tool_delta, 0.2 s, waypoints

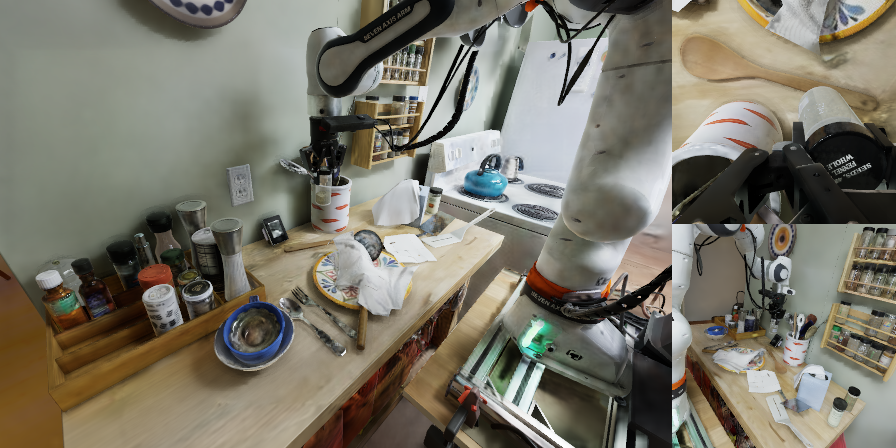R -24 242 732, 2 100 2, -79 2 -61, 46. Camera 473, 2 46 89, 100 -4 0

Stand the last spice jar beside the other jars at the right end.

R517412478498500499460
